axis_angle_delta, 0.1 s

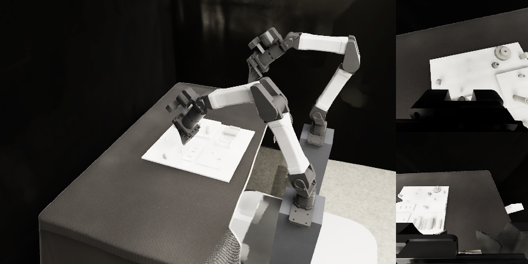R 331 -251 218, 73 0 -68, -1 -100 -1, 74. L 501 143 63, 57 -13 -81, -22 -97 0, 12. Camera 22 1153 819, 33 -78 -53, -92 -39 0

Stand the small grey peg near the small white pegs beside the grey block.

right position: 0.0 0.0 0.0
left position: 0.7 -0.2 -0.9; rotation: -0.25 -0.83 0.50 1.0; gripper: 0.1
